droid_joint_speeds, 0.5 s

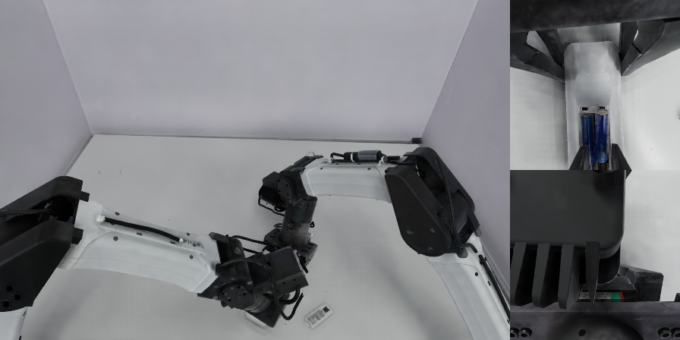R joints 45 136 104 -68 -25 72, 240 -62 15, -42 19 -89, 49 87 -4, 50. L joints -75 118 80 -31 -18 -40, 173 -26 37, 38 -23 -89, -53 -85 -1, 16. Camera -165 1 671, 76 0 -66, 1 -100 2

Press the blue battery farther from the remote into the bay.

[0.00, 0.00, 0.00, 0.00, 0.00, 0.00, 0.58, -0.07, -0.13, -0.21, 0.19, -0.14, -0.03, 0.82]
